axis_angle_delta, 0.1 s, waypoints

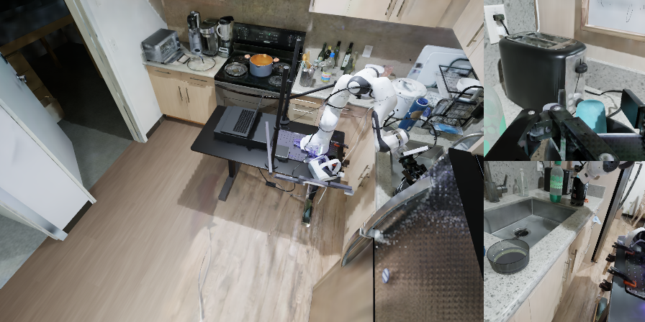R 547 -380 212, 58 -80 -17, -81 -59 0, 60. Camera -202 -1420 1326, -19 61 -77, 95 30 0

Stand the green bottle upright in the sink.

position: -0.7 0.9 1.7; rotation: -0.57 0.81 -0.17 0.2
